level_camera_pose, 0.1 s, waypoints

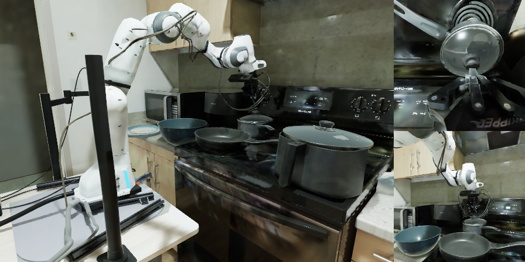R 313 142 1264, 29 94 21, -65 3 76, 1. Camera 355, 0 24 97, 100 0 0
R578536566529594521435503576001

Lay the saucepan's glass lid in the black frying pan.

R578536566528594521435503576040
